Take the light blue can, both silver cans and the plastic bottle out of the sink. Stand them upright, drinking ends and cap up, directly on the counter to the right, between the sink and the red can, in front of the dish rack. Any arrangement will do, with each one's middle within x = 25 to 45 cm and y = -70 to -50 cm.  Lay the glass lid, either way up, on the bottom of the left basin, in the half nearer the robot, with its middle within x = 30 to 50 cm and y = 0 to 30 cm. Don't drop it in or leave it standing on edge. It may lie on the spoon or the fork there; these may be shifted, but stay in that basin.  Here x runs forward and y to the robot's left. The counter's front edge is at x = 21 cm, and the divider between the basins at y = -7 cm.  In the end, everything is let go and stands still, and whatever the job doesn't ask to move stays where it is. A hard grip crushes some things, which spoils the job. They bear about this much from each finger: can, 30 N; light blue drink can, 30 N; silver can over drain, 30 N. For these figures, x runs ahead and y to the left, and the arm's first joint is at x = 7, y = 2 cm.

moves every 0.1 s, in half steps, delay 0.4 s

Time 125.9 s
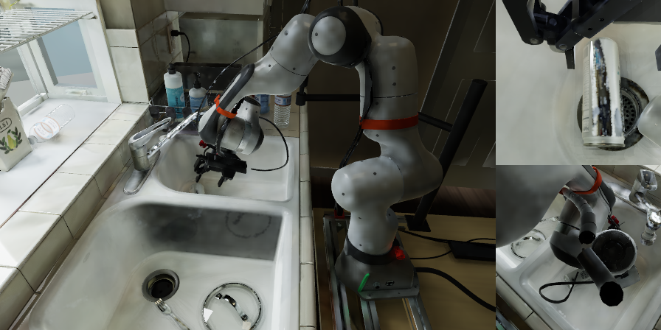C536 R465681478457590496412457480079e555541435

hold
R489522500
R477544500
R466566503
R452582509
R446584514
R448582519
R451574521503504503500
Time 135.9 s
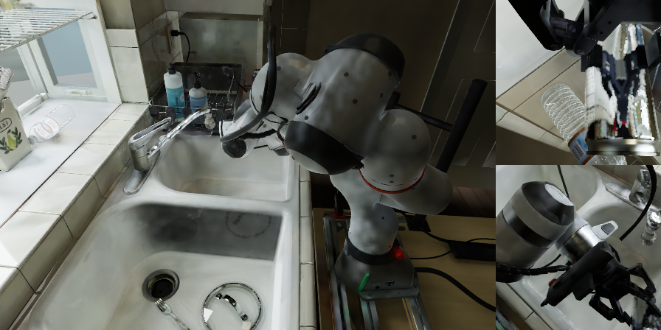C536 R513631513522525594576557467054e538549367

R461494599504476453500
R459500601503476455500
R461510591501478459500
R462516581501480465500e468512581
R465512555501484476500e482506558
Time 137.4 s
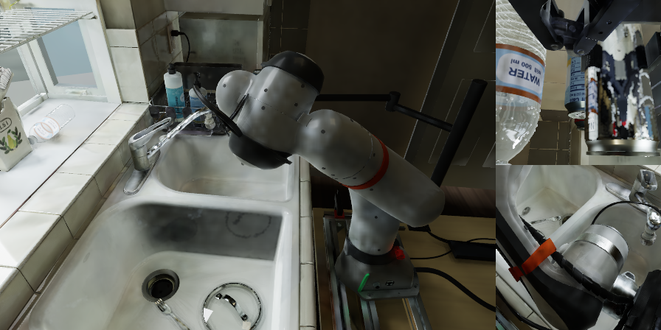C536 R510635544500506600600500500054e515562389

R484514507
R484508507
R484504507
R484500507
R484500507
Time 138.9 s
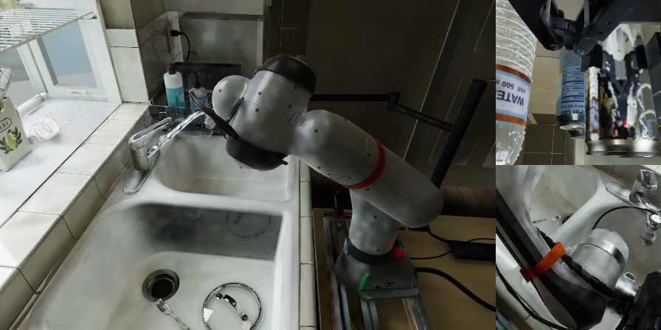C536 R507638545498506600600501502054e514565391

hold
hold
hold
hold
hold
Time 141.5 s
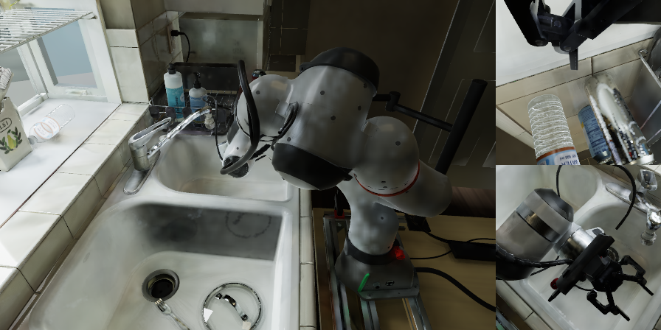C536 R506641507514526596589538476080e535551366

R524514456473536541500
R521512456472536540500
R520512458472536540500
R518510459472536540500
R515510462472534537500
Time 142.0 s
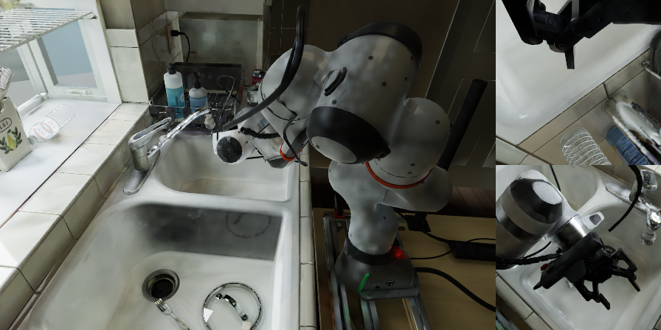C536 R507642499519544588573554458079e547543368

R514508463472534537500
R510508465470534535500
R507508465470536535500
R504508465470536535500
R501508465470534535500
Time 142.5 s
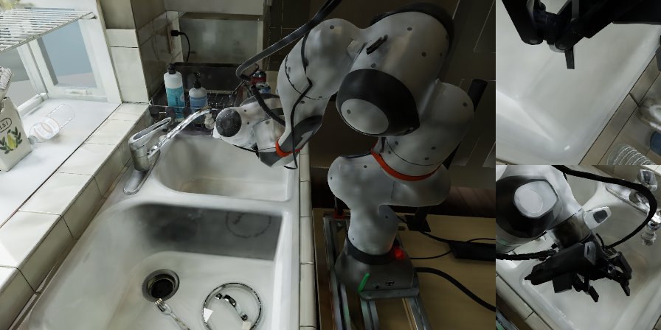C536 R509645493521564574549559435079e558536374

R496510465468534535500
R493510465468534535500
R489512463466534534500
R483514463466534531500
R477518463465534530500
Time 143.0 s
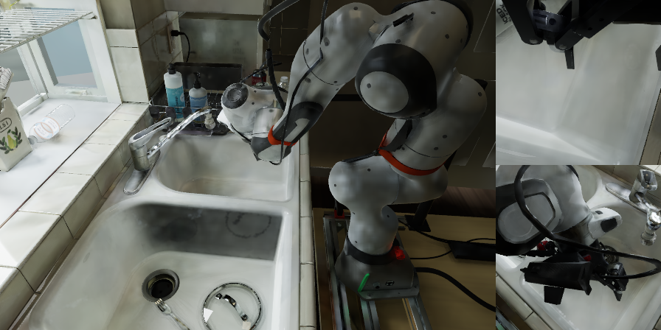C536 R510648488517583554520551416079e566532380

R470518462462532530500
R462522462460532528500
R455522463460532528500e492496545
R448528465459534527500e482498552
R442532465458534526500
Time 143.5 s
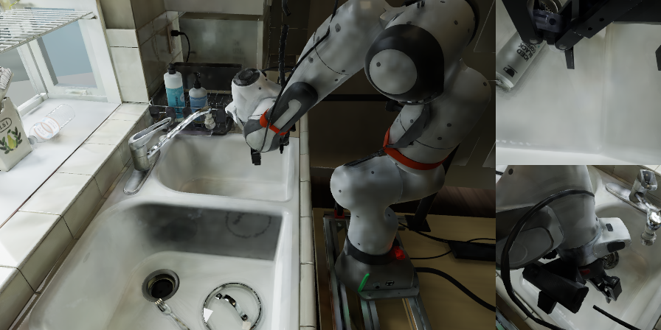C536 R510653482510594534496534406079e570530386

R439538468458534523500
R433546468458532520500
R433548470459530518500
R438546478465528516500
R443538483470524513500
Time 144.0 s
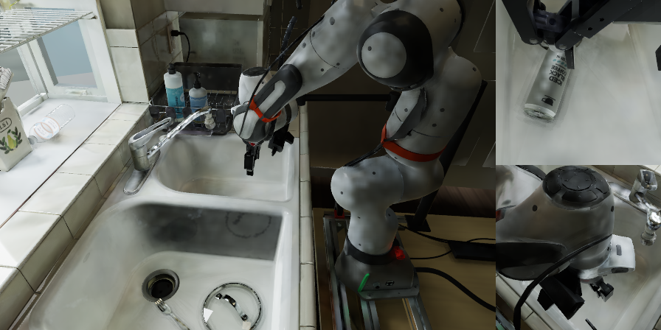C536 R505661475499600509474508404079e569529396

R453522493479518510500
R458514497484516510500
R462508502490514510500
R466504503493514510500
R469502506496512507500
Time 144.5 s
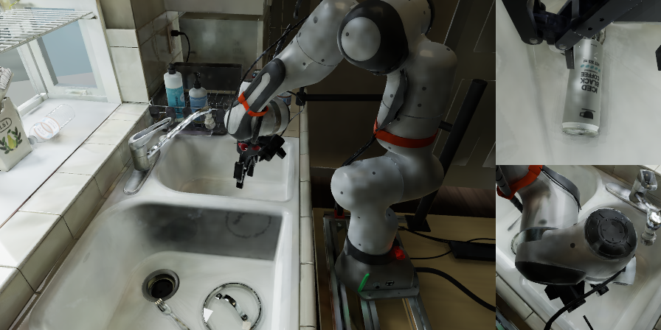C536 R498674468491599486460484410079e565531411

R470500507497510508500
R470498507497510508500
R470498507497510508500
R470498507499510507500
R472494509501508507500
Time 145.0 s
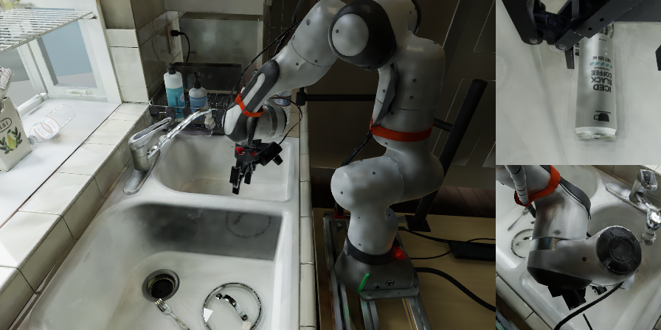C536 R496678467488597481456478413079e563533418

R473488510501508507500
R476484510501506507500
R476480510503506506500
R477480511503506506500
R477480511503506506500
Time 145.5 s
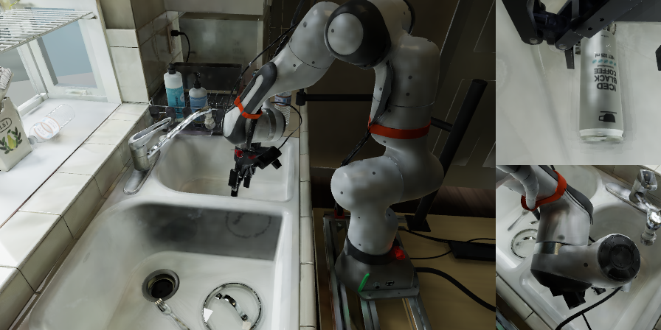C536 R495681466486597479454475415079e562534422

R480482509501504504500
R486486503
R493490499
R499494496
R503496494
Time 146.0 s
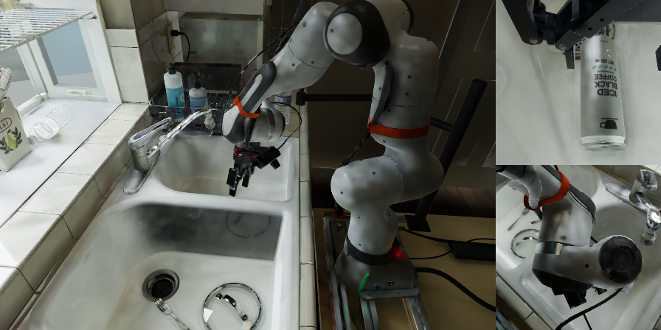C536 R493680468483596479452474416079e562534422

R504496496
R506496497
R506496497
R506498497
R507498496
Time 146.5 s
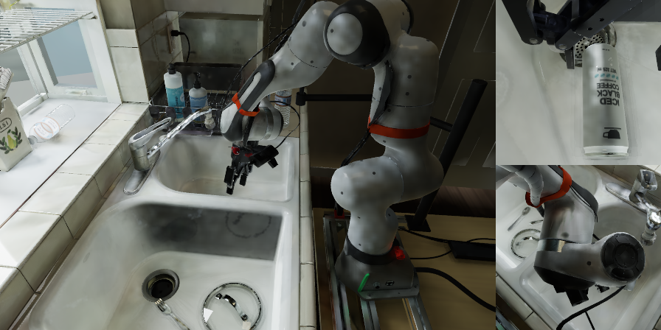C536 R491679468482596480452474416079e562534422

R507500496
R507500496
R506502497
R504500499
hold
hold
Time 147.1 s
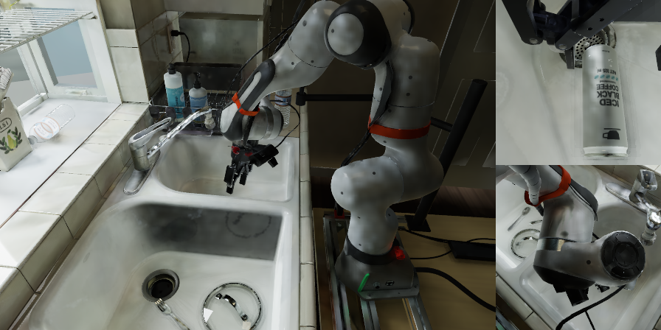C536 R491679468483596480452474416079e562534421

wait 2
R494526497
R489552492499498499500
R482578487496496499500
R473600487496494499500
R470604490e475558619
R469600494e478562616
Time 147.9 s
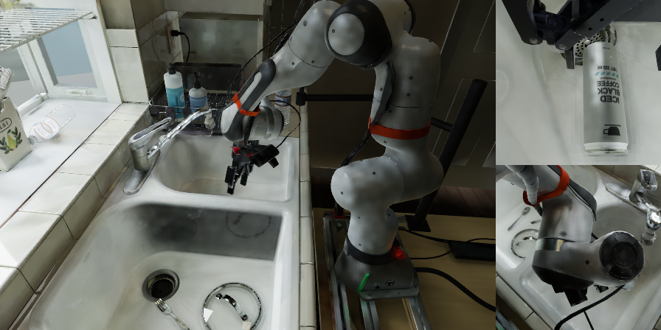C536 R492679467483596479452474416079e561535423

R465588499
R462580502497502506500
R463564503499502507500
R466554506
R472542509
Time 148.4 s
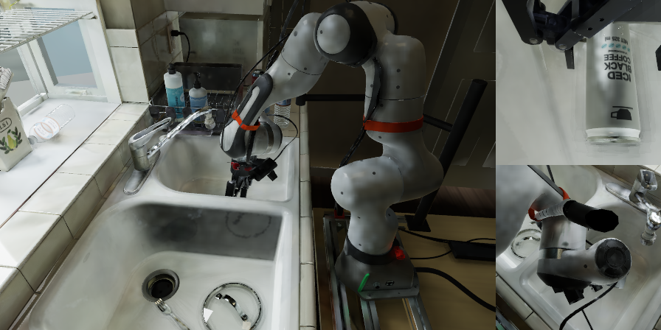C536 R492693462487597477455474415079e558539433

R473532510
R476524513
R479520513e496524533
R479518513
R480518511
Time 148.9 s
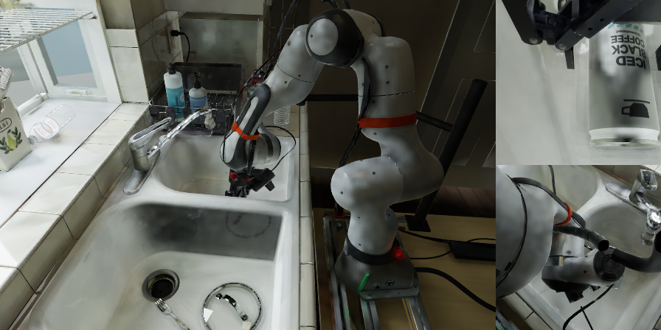C536 R490700461485596476455472415079e556544441

R483516509500502503477
R487514507499502501477
R494508506499502501480
R497502503500500500491
hold
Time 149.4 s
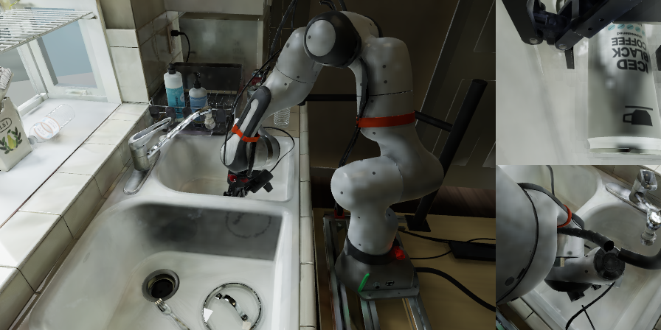C536 R488702462485596477455473415077e556546443

R503498497
R503498497
R503498497
R503498497
R503498497
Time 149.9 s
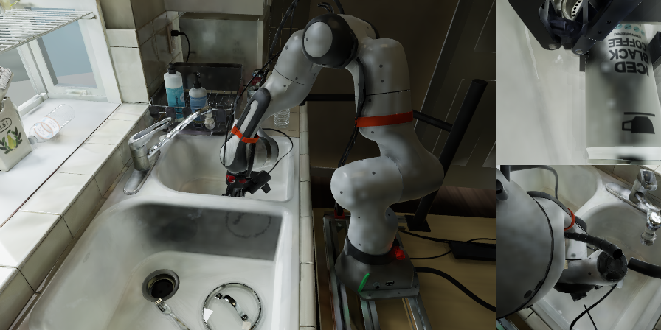C536 R487703463484596477454472415057e556547445

R503498497
R507480504
R509462511
R516426527
R521394541
R524376547e554434418
R526372545e548436409
R521404527
R516440510
R510468496
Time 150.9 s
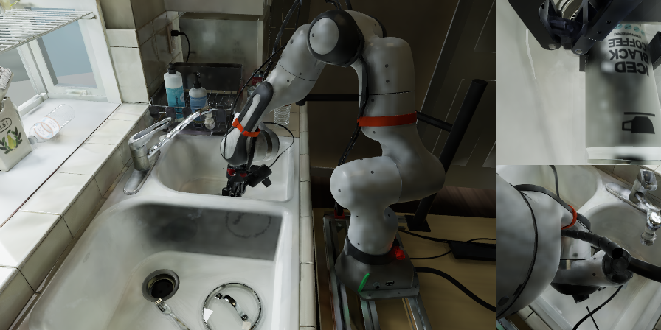C536 R487697467484596477454472416057e559545442

R504484487
R504488487
R506490489
R507490493
R506490497
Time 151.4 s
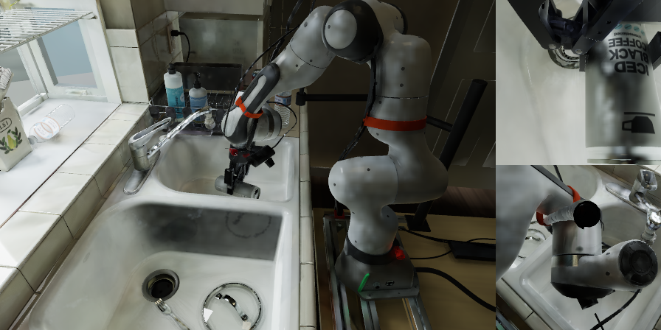C536 R490684473485596479454474415057e564538434

R504492499
R504496499
hold
hold
hold
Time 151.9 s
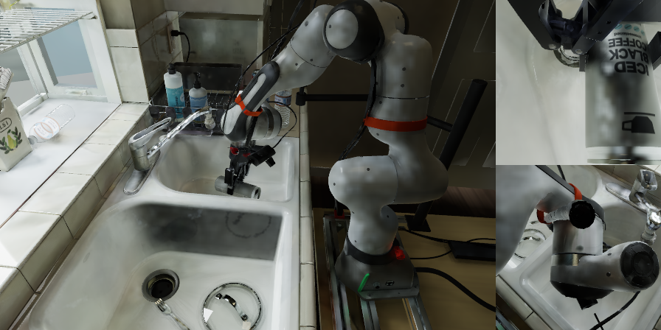C536 R490683471484596476455472415057e564538433

hold
hold
hold
hold
hold
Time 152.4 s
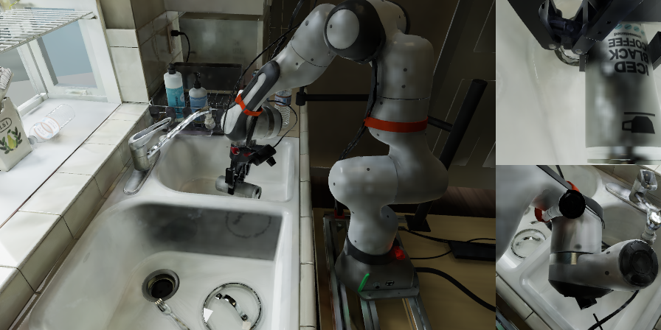C536 R491682471485596477455472415057e564537431

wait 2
R500472506494508497500
R501442510487516496500
R509398520482526487500
R511362531479534479500
R511340540479540473500
R513330541480542469500
R514332545482544468500
R517338548482546468500
R519342555483548469500
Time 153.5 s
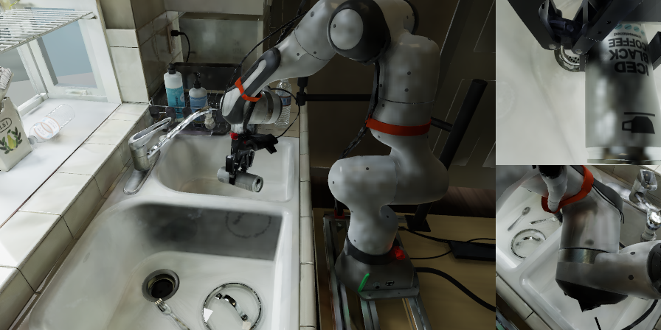C536 R493671473487594469444468424057e566535426

R520346562483550469500
R519352566484550473500
R516356569486552477500
R509368571486552486500
R502378572486552492500
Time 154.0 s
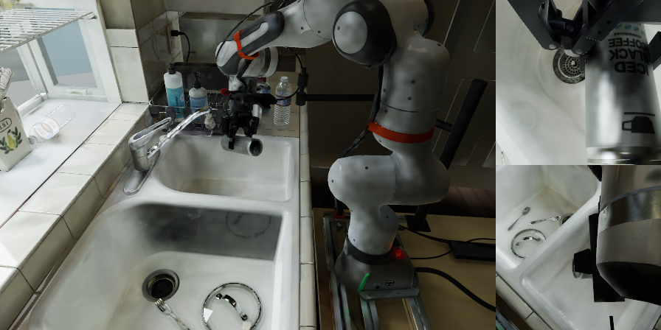C536 R495638481493592460419472449057e567532418

R496392572484552501500
R492402571483552509500
R493416572482552516500
R496424575480552520500e530510544
R502434578480550523500e533510544
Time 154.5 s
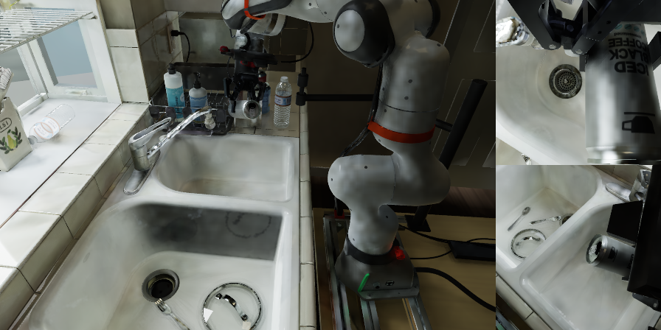C536 R497613492487590459406476477057e569532420

R507438581479548527500
R514444585479548530500
R520448588479548530500
R527456592479546530500
R533462595480544528500
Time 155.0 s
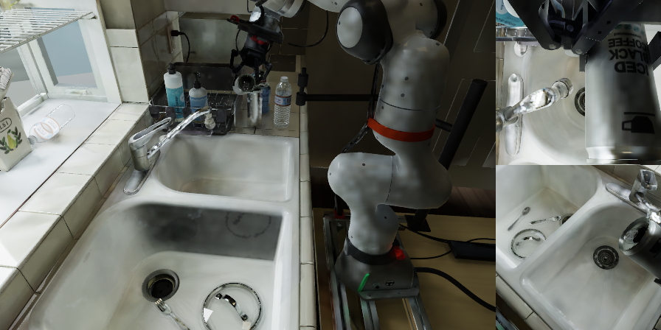C536 R497600503465585460407464506057e572532423

R526474576482534521500
R528478576482534518500
R533480581480534520500
R528482573482530518500
R540484579480532520500
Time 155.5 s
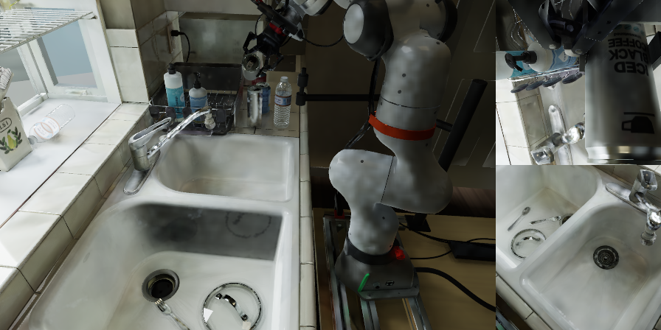C536 R504591518438570465422448535057e577533426

R545486585477534520500
R543488579480530517500
R547492583479532518500
R550494586477532520500e554528548
R545496579477530517500e551526545
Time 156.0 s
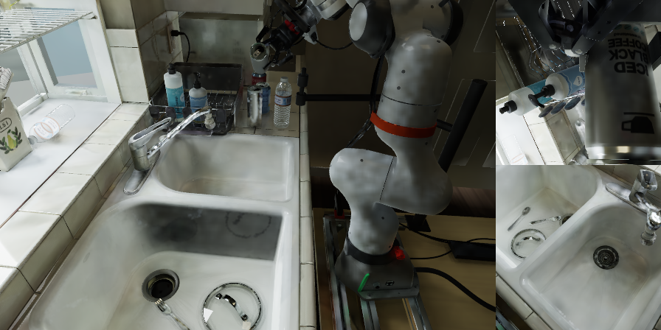C536 R511588529425559472436444552057e582535430

R550500580475530520500
R551502585473532524500
R541504575476528521500
R544512578473530521500
R548520579470532521500
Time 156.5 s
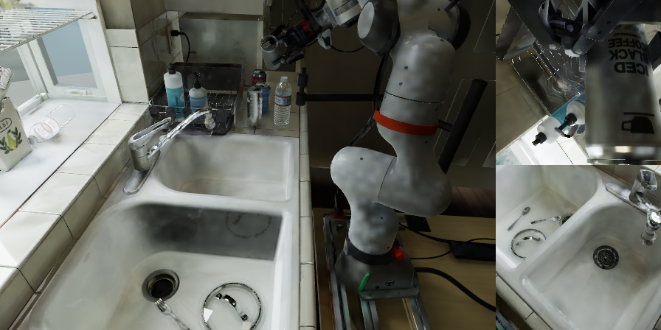C536 R521588541415549482453443568057e588537435

R538518566473526518500
R541532566470528521500
R544542569469530523500
R534538556472524517500
R533556549469524520500
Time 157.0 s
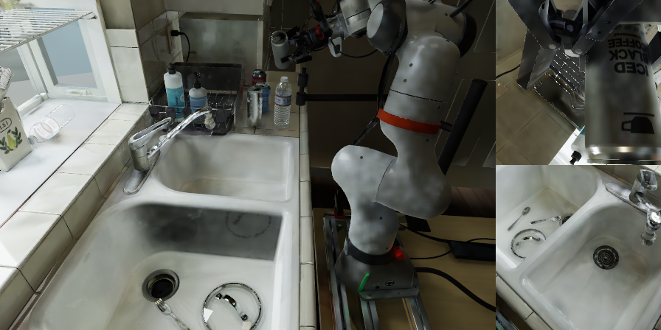C536 R530590552407536493474448581057e595541440

R530570547465526521500
R521562538469522517500
R520574531466522517500e537530523
R518584530465524518500e540532523
R514574525468522516500
